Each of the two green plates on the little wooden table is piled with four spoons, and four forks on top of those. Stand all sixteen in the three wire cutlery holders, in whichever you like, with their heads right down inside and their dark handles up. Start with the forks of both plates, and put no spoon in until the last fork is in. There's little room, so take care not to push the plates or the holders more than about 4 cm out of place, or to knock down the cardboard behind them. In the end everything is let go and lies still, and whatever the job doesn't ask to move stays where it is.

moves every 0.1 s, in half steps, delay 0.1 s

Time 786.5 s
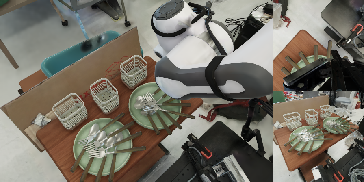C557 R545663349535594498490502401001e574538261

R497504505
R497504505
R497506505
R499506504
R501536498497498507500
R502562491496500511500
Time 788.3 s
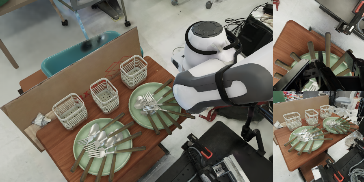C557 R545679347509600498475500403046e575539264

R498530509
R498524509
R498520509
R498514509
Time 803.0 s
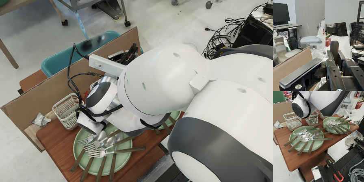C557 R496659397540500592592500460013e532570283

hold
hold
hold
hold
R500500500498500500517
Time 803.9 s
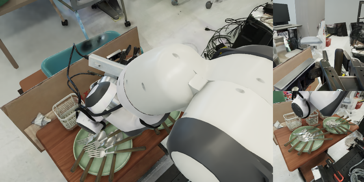C557 R496659397540500592592500460031e531570283

R492448465494500501500
R506436447483510508500
R529434432468518514500
R551448429459526516515
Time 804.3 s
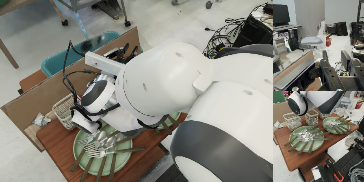C557 R494654395542502591591502458031e533567281

R562464432453528519515
R570482441454528521512
R574496446454528525500
R575504450455528527500
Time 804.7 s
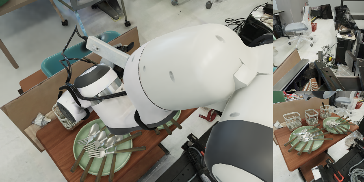C557 R501648387555521581582503443046e540558277

R572506448455528529500
R568508449458528530500
R566508448460528532500
R562510449461526534500
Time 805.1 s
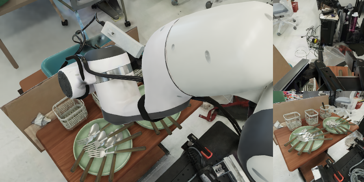C557 R512648382563543565571502429046e547552276

R562514447463526535500
R560516447465526537500
R558518448468526538500
R556520448471526542500
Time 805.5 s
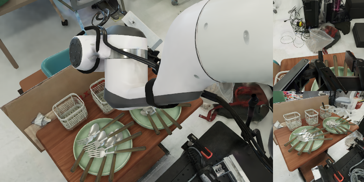C557 R521651377564562545557501418046e553549275

R554522448473526543500
R554522448475526543500
R554524448477526544500
R552526451480526546500
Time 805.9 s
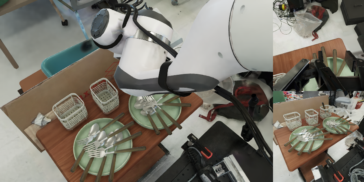C557 R529655372557578526542501409046e560545273

R552526451482526545500
R551528453484526547500
R549528454488526546500
R547530454490526547500
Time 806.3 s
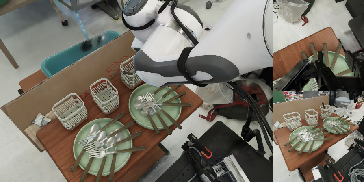C557 R537660367543590511525499403046e567543272

R545530455493526549500
R541534458495526548500
R540536460497528548500
R533542464501528547500
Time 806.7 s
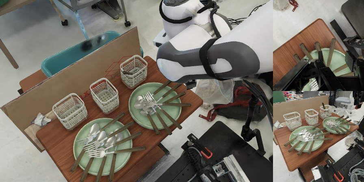C557 R544667363523597501509499400046e572541269

R526544469502526545500
R517534476504518534500
R510528481505510523500
R503524487506504517500
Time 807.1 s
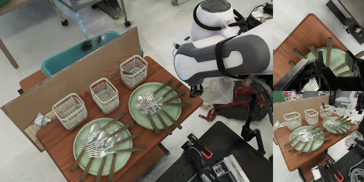C557 R548675360504600498494498400046e575540269

R500522490505502513500
R501520494505500511500
R504520499504500509500
R504520501504498507500
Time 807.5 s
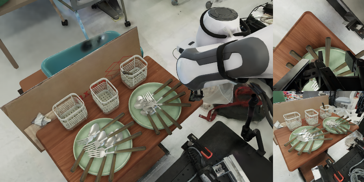C557 R547678358499600498491498400046e575540270

R504520501503498505500
R504514501503496505500
R502514501503496505500
R502512501503496505500
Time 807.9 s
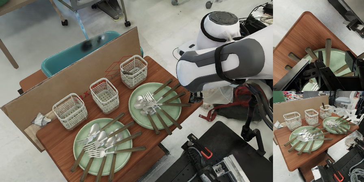C557 R548681358498600498490498400046e574541271

R502510501503496505500
R502506501505496503500
R502502501505496503500
R502500501505496503500
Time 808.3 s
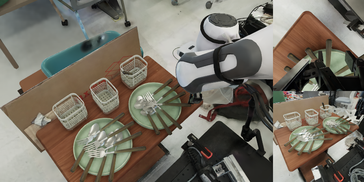C557 R548682358498600498490498400046e574542272

R502498501503496503500
R504498501503496503500
R504498499
hold
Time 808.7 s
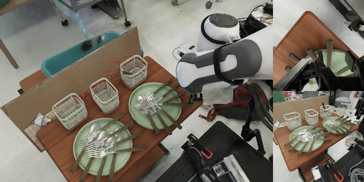C557 R548683358498600499492499400046e574542272

R497498497
R497496497
R497496497
R500494498
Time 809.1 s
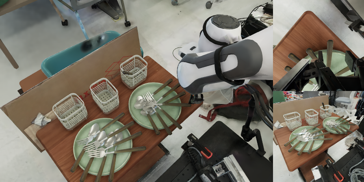C557 R548683358497600500492499400046e574542272

R500496498
R500496498
hold
hold
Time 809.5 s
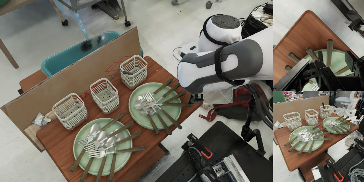C557 R548683358496600500492500400046e574541272

hold
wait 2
R499528504500504500494
R497550507500506500494
R496562509
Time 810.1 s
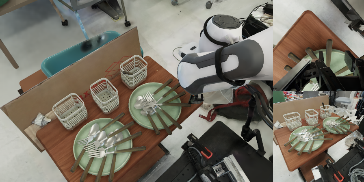C557 R548683358496600500492500400042e574542272

R496570511
R497568513
R497562513
R497548515
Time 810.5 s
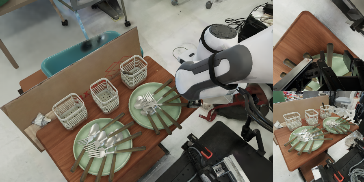C557 R548690357496600500490500401039e573544277

R497540515
R496534517
R496532517
R496530517
